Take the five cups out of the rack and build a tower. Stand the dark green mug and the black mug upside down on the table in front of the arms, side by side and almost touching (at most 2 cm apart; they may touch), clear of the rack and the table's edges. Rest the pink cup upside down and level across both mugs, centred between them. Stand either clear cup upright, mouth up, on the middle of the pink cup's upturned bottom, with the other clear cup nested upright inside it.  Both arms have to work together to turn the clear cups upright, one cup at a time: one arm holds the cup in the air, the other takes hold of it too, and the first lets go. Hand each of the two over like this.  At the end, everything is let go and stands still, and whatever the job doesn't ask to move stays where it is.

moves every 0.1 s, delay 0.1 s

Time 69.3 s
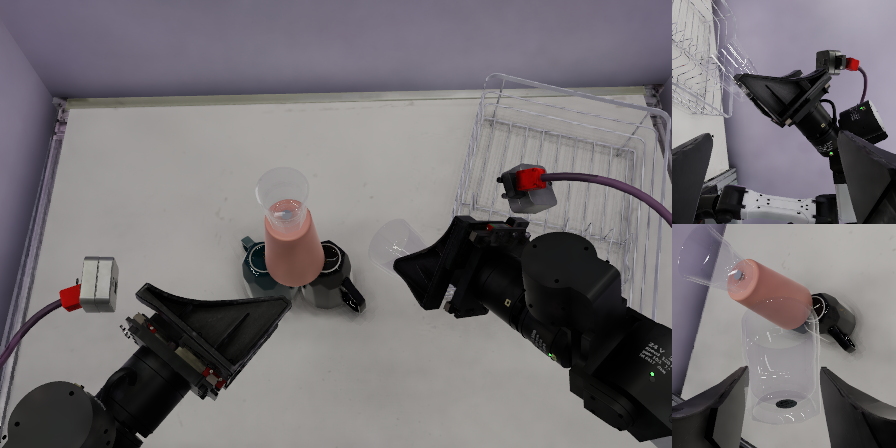C564 R522654314443539572578554532051 L486634293560505580519402492087

R459443472549459500490 L508503494491499483500
R461445471548459500490 L506505502493498491500
R462446468547460501490 L504506505495498495500
R466450471543464502490 L503505508497498497500
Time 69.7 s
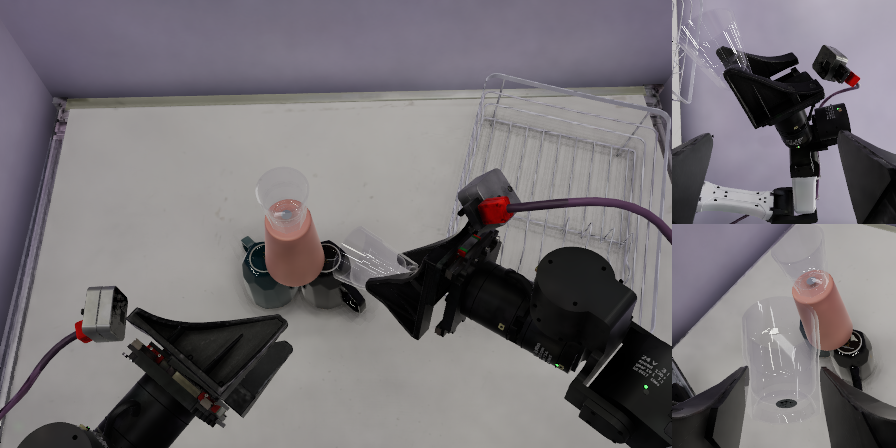C564 R512646308420520556560533573051 L488633289561500579503400498087

R468455474538468502490 L503505508497498498500
R474461482529476503490 L503506507
R479462487523483505490 L503507507
R486461490518489507490 L504507506
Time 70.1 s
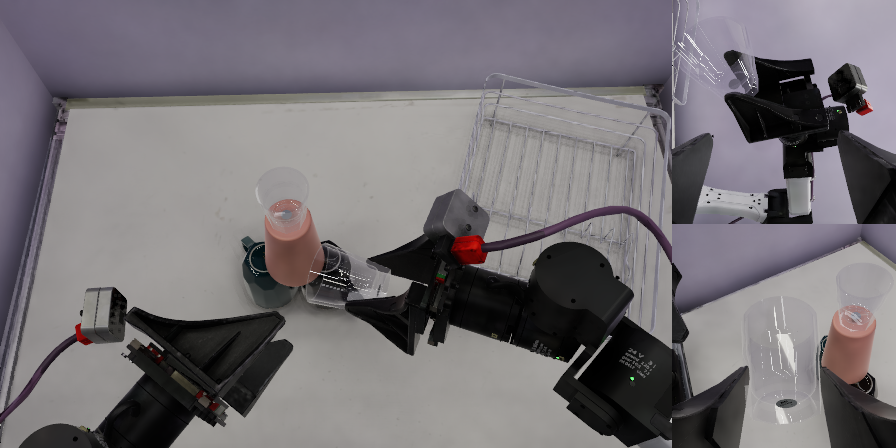C564 R505643303408513536538512592051 L487633289560499580500400499087

R490461492515493509490 L504506505
R492463493513495509490 L503504503
R493465494512496508490 L502501501
R493466494511496508490
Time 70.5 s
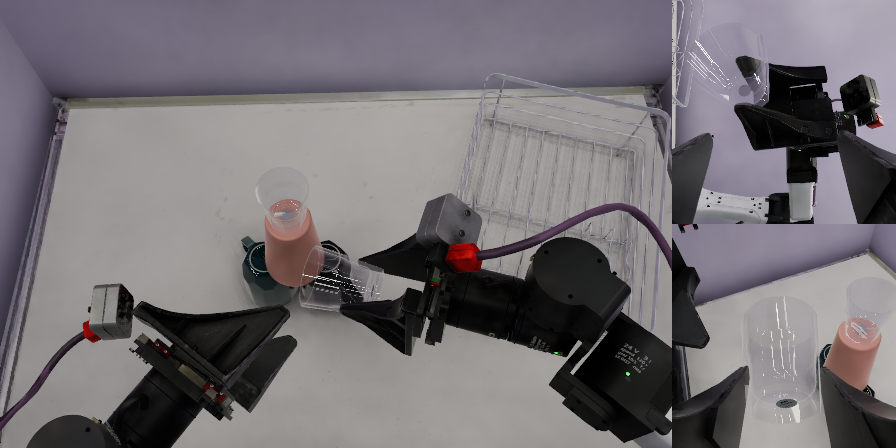C564 R504641302406511532533507594051 L488635291559501580500400501087

R493466494511496508490
R494469495510497508490
R496477498507498506490
R498487500504499504490
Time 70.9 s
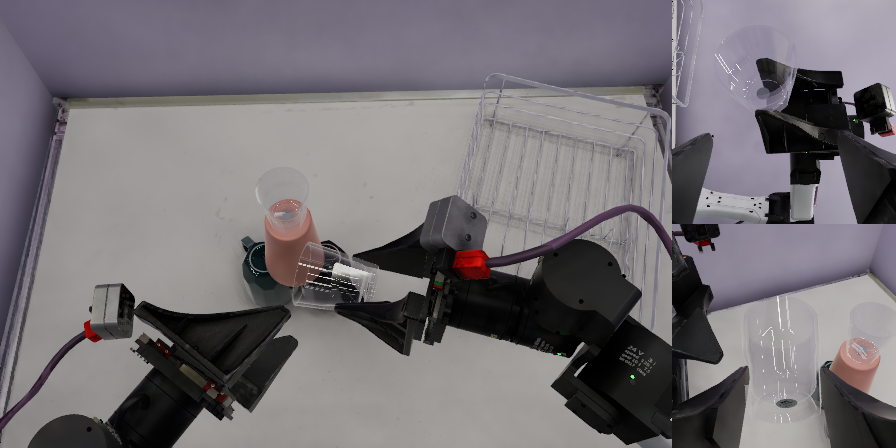C564 R502635301405505530530502595051 L488635291560501580500400501087

R500493501502500502490
R500498501
R501501501
R501502501
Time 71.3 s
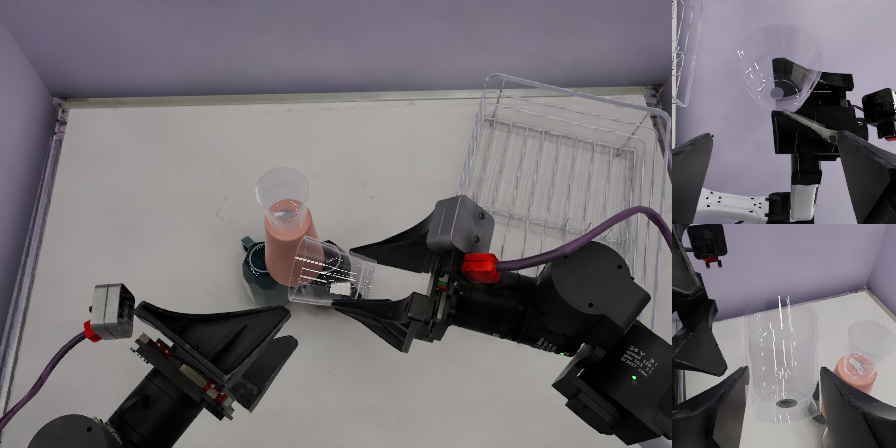C564 R502632301404501529529500596051 L488635291560501580500400501087

R501503501
R501503501
R501503501
R501503501
R501503501
R501502501
R501503501
R501503500
R500502500
R500503500
R500502500
R500502500
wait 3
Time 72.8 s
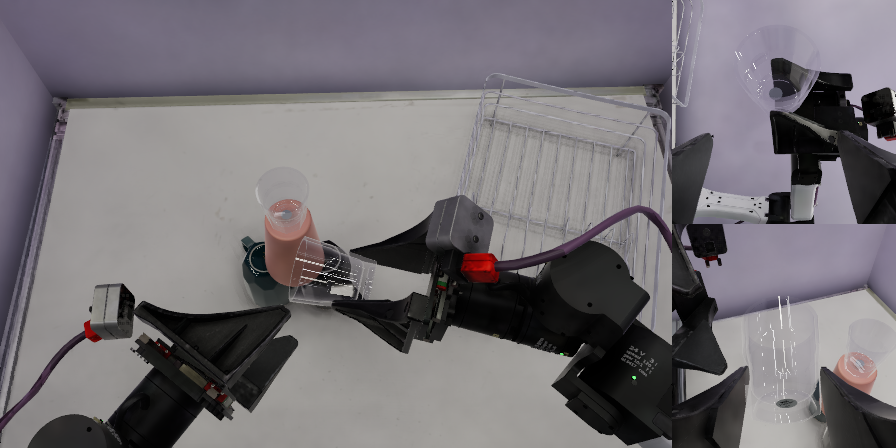C564 R502632300404501529529500596051 L488635291560501580500400501087

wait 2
L503496505502501500500
L507493511503503499500
L509493520503502499500
L511493528503501498500
L510493531503501499500
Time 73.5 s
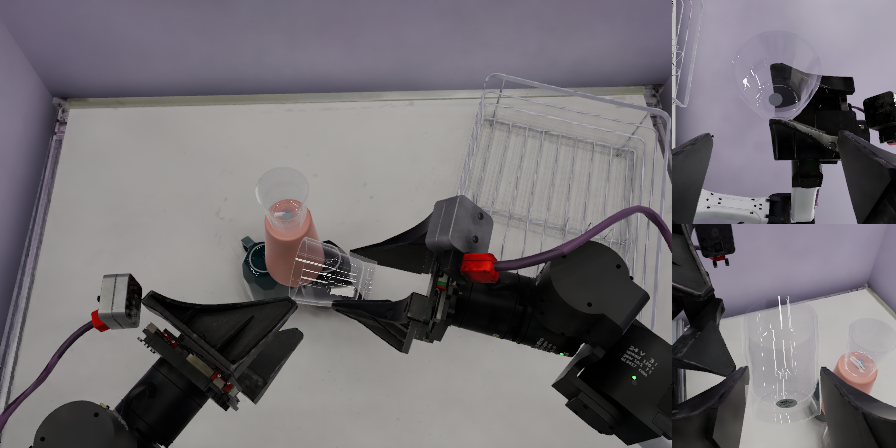C564 R502633300404501529529500596051 L490635294560502580501400502087

L509491530504501498500
L506491528503500498500
L505492525503499499500
L503493516
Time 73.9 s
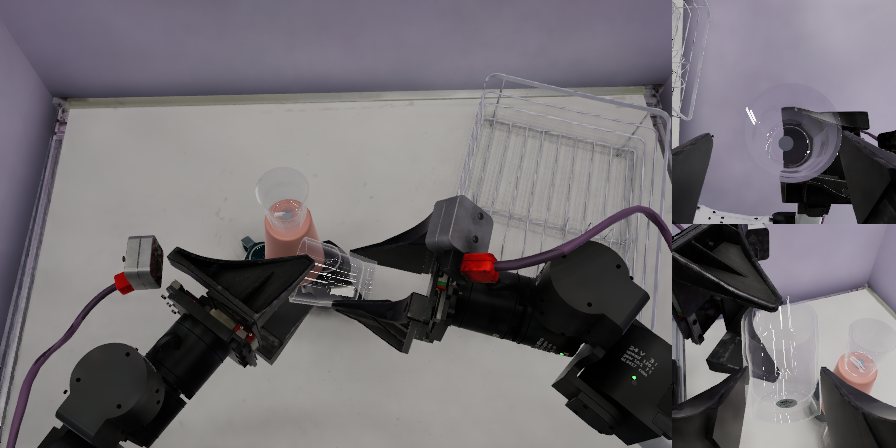C564 R502633300404501529529500596051 L493637304560505580502400504087

L500491508503500498500
L497490504504500498500
L497490503504500498500
L497491503503499498500
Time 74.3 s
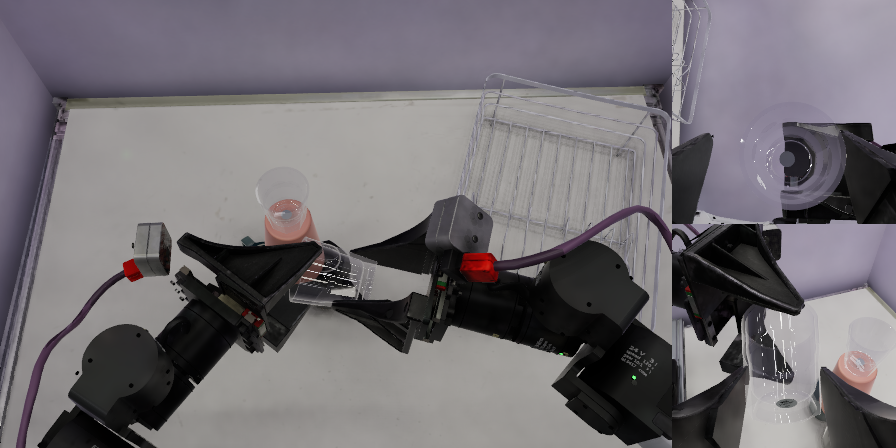C564 R502633301404502529529500596051 L494637307560505580502400504087

L497493503503499499500
L497494502
L498495502
L499497501
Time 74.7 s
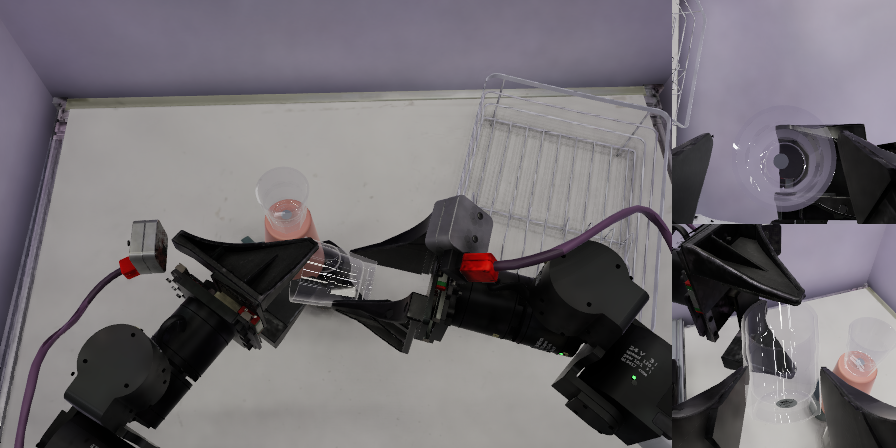C564 R502633301404502529529500596051 L494636307560503580501400502087

hold
hold
L500502500
L501502500
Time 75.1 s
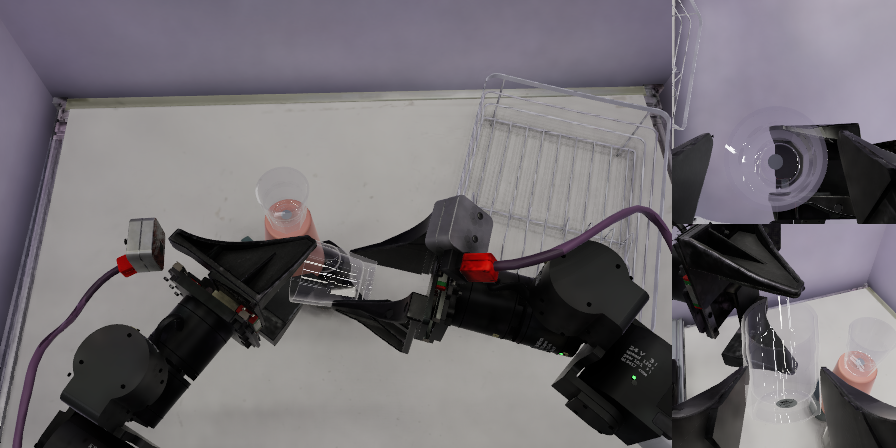C564 R502633301404502529529500596051 L494635307560501580501400501087

L501502500
L501502500
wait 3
L500501500499500500460
L500501500499500500460
L500501500499500500460
L500502500499500500460
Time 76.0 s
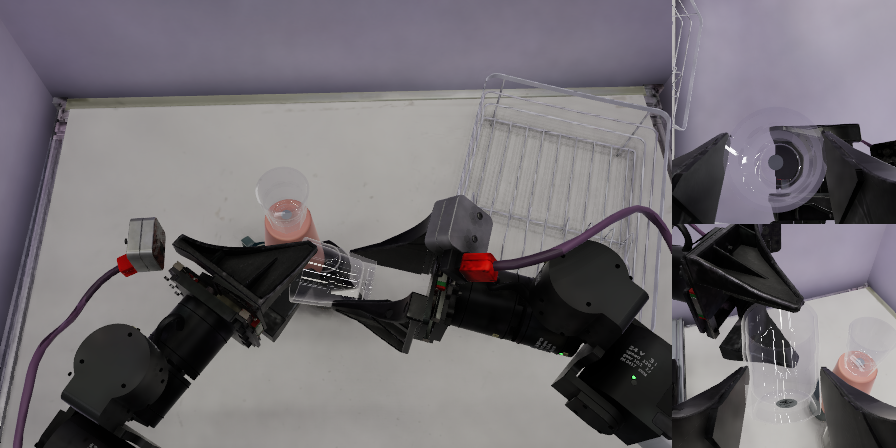C564 R502633301404502529529500596051 L494635307560501580501400501063

L500502500499500500460
L500502500499500500460
hold
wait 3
R500499500500500500524
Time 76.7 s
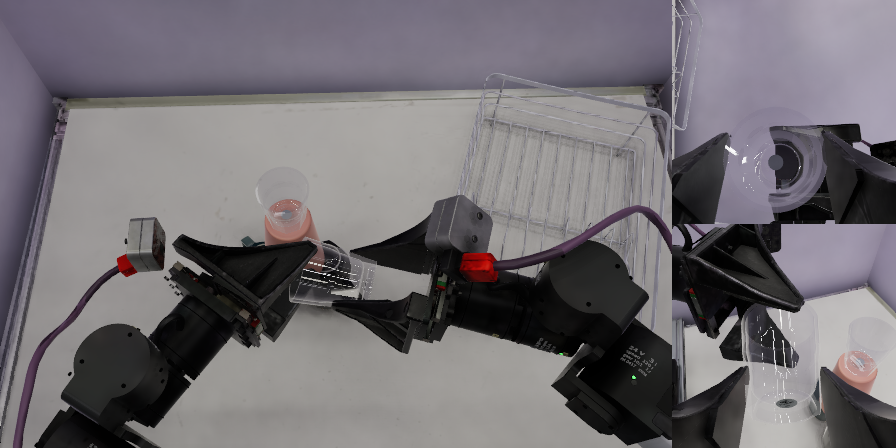C564 R502633301404502529529500596051 L494635307560501580501400501063

R500499500500500500524
R500499500500500500523
hold
L500497500
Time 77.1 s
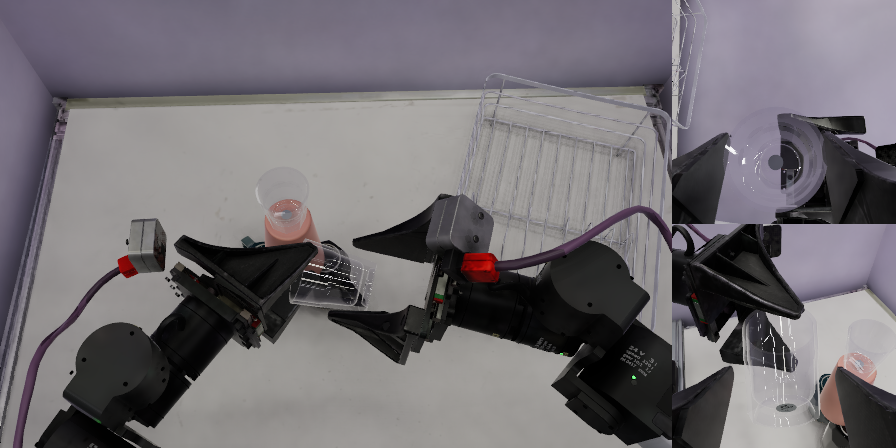C564 R502632301404501529529500596073 L494636307560503580502400502063

L500497500
L500497500
R500502500 L500497500
R500503500 L500497500
R508505495499499499500 L500497500
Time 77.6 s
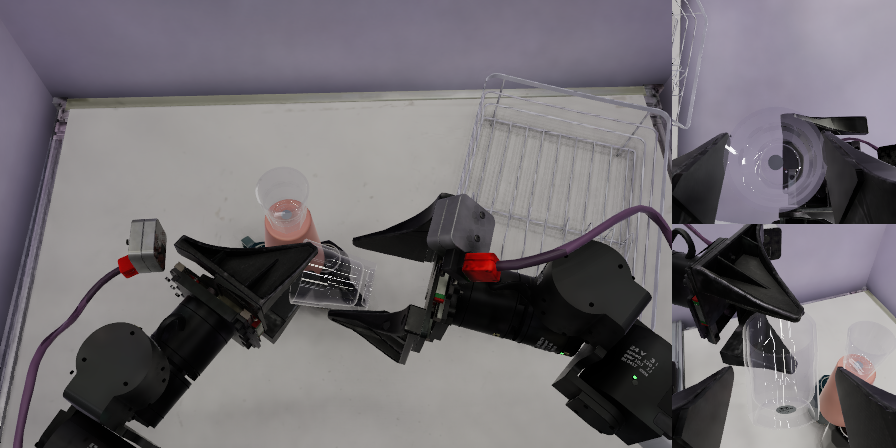C564 R502632301404501529529500596073 L494636307560503580502400503063

R516506490498497498500 L500497500
R531507484498497498515 L493500500501503503490
R544509477497496498515 L487504500501505506490
R553511475497497498512 L480506504505504518490
R554513474496496498500 L478508507508503530490
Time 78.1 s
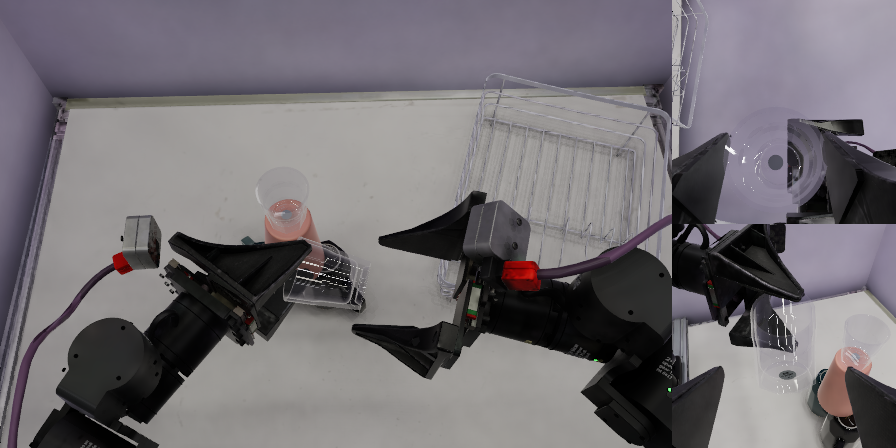C564 R510630298404499528528499596087 L491636309560504580503400502063

R547516478496497497500 L483506506512504540490
R541520482495497497500 L486508507513504545490
R531521488494498496500 L486513507513503548490
R525521494494500497500 L485516507512503549490
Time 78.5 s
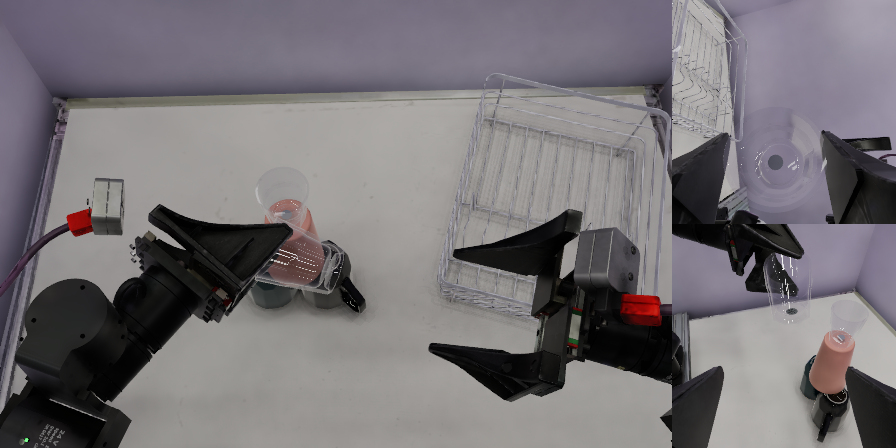C564 R526627293404496529529496596088 L486632312558512581533406490063

R514520496494500497500 L482515508512501550490
R506521497494499497500 L480513509512500550490
R502520497493499497500 L480511510513500550490
R501520499493499497500 L480510509513500550490
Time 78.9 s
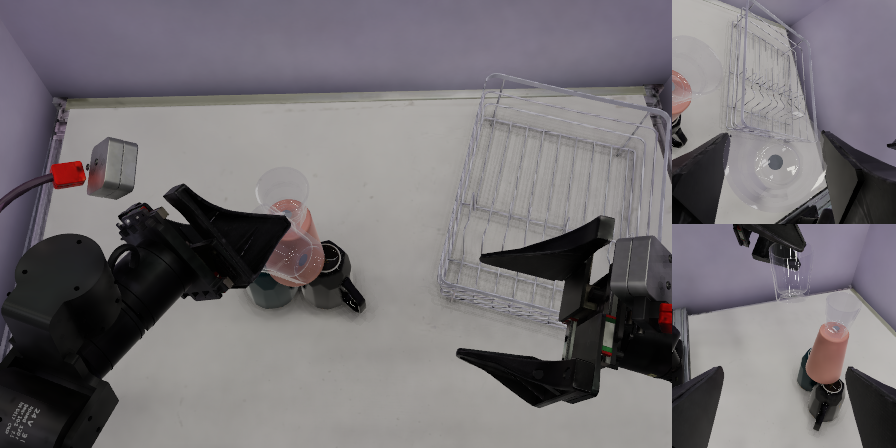C564 R530627292404497529530496595088 L482631316551523583568430478063

R501520500494500498500 L481509509512500550490
R501519500494500498500 L480507509513500549490
R502516500495500498500 L483505508512500545490
R502508500497500499500 L484504507511500541490
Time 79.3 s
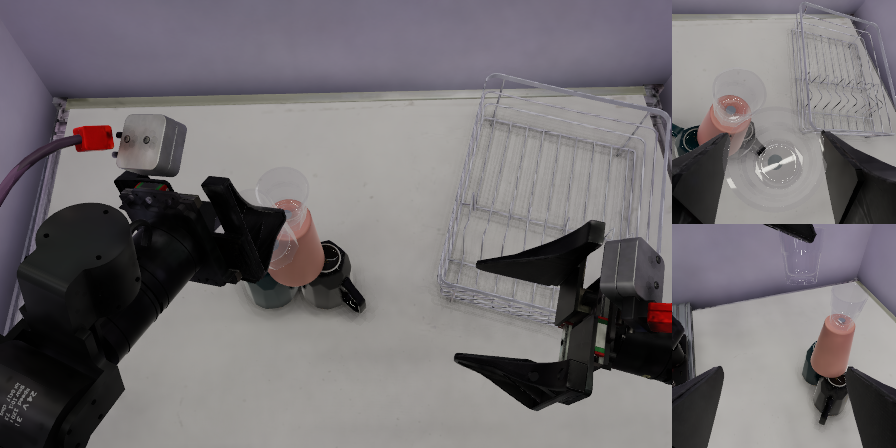C564 R530631292404499529529499596088 L480629319541531586589466469063

R502502500 L489503504508500532490
R500501499 L493502502505500523490
L494503500503500515490
L494503499501500510490
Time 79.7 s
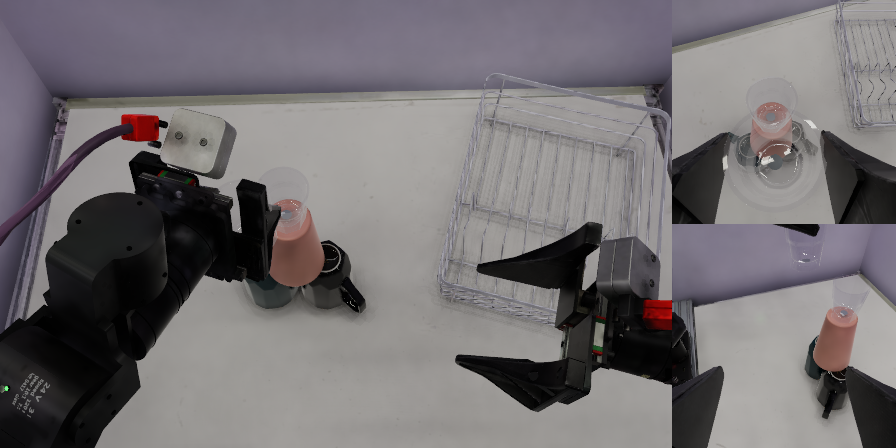C564 R531632292404501529529500596088 L479629321534533588594493466063

L495504498500499507490
L496504498499500505490
L496504498499499504490
L497504497499500504490
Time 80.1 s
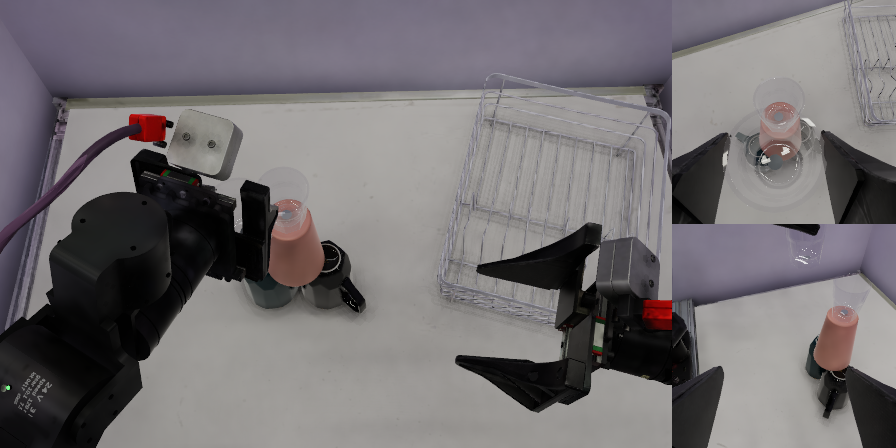C564 R531632292404501529529501596088 L478629321533534588594498466063

L497503498499500503490
L498502498
hold
hold
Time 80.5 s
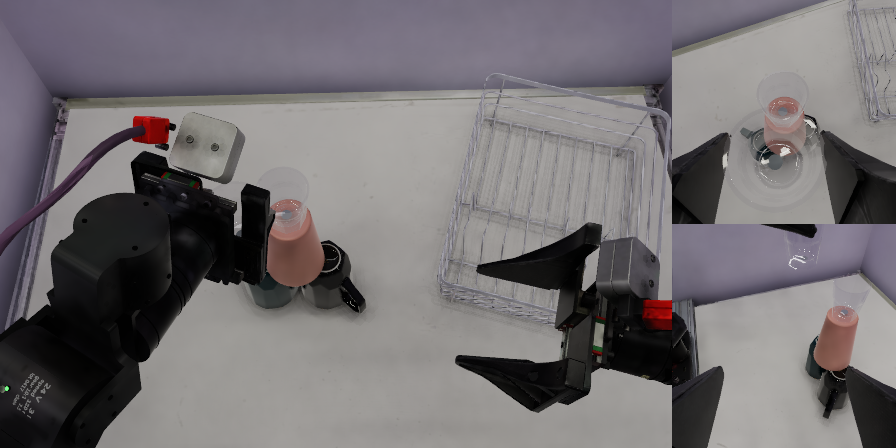C564 R531632292404501529529501596088 L477630321532536588594500466063

hold
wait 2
L504499507
L507498513501500499490
L511498522
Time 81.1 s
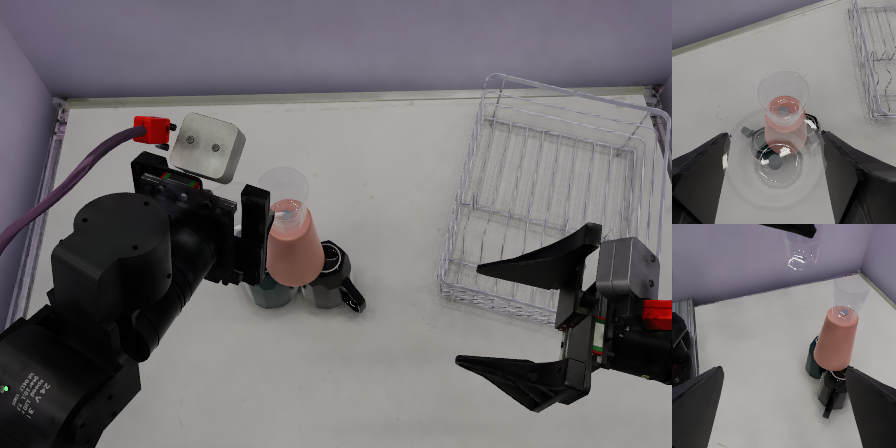C564 R531632292404501529529501596088 L478630321532536588594500466063

L514499529
L515497535
L516495538503500498490
L514494537504501498490
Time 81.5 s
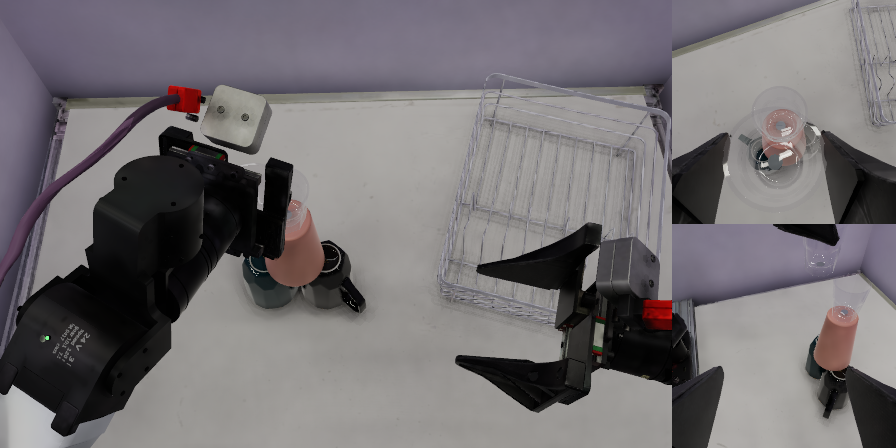C564 R531632292404501529529501596088 L482632328531539587594501466063

L512493536504500497490
L508494528505500497490
L506496522505500497490
L503501513504501497490
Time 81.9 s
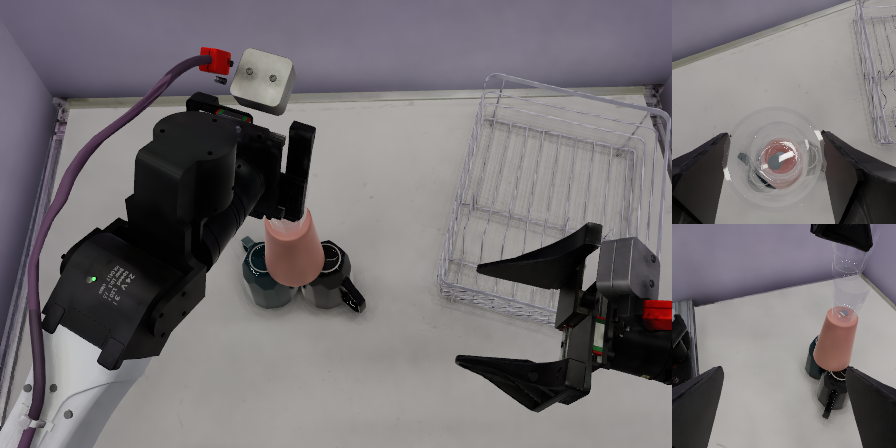C564 R531632292404501529529500596088 L486633338530538587594502467063

L500507508502501498490
L499510507
L498509504
L498502503
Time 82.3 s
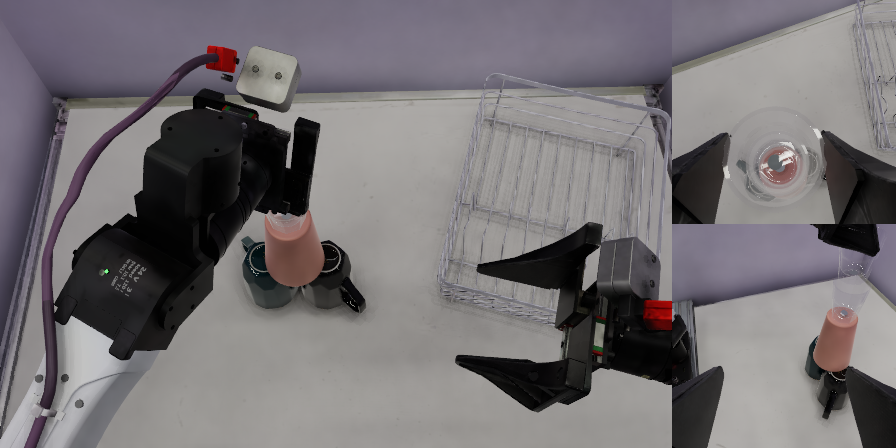C564 R531632292404500529529500596088 L486634340531537588594502466063

L498501503
L498501503
L498501503
L498501502
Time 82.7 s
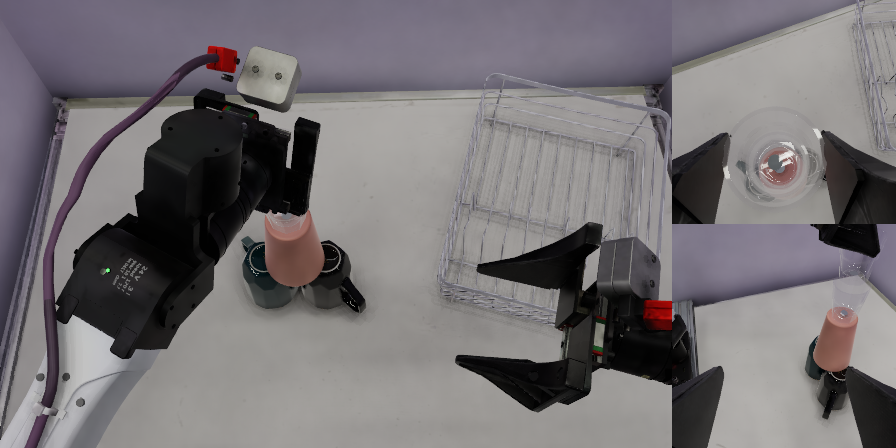C564 R531632292404500529529500596088 L486635340531537588594501466063

L498499501
L499497499
L499496498
L499497498
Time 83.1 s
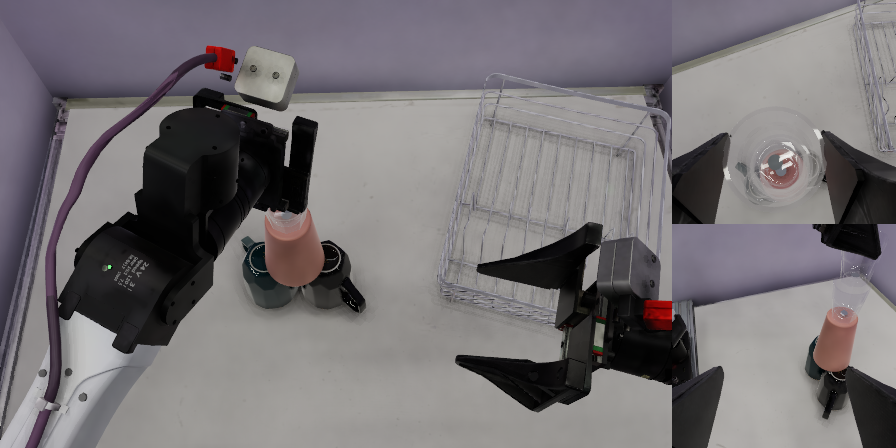C564 R531632292404500529529500596088 L486635341532537587594501466063

L499498498
hold
hold
hold
